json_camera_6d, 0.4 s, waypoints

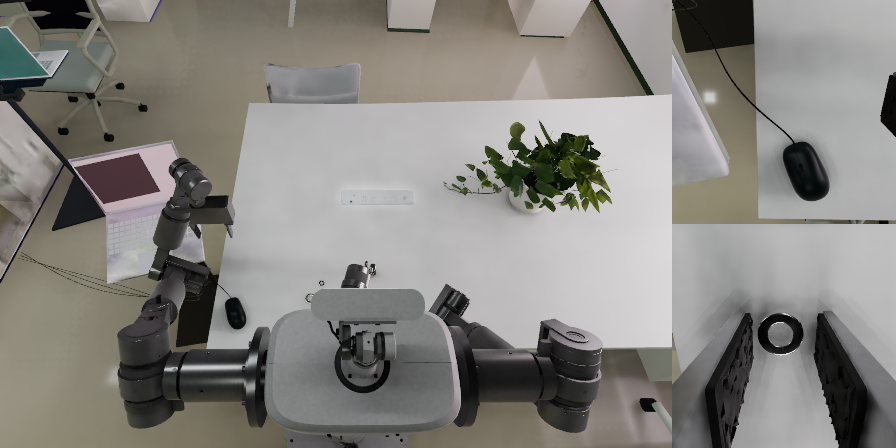R 36 358 1230, 0 52 85, 0 -85 52, 26. L -387 30 1199, -1 53 85, 100 -2 3, 94. Camera 1249, 0 -52 -85
{"right": {"position": [0.036, 0.358, 1.230], "rotation": [-1.000, 0.002, -0.005, -0.004, -0.855, 0.519], "gripper": 0.026}, "left": {"position": [-0.387, 0.030, 1.199], "rotation": [-0.034, -0.850, 0.525, 0.999, -0.024, 0.025], "gripper": 0.094}}

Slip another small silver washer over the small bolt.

{"right": {"position": [0.036, 0.359, 1.230], "rotation": [-1.000, 0.002, -0.006, -0.005, -0.855, 0.519], "gripper": 0.019}, "left": {"position": [-0.387, 0.030, 1.199], "rotation": [-0.033, -0.851, 0.525, 0.999, -0.024, 0.025], "gripper": 0.094}}
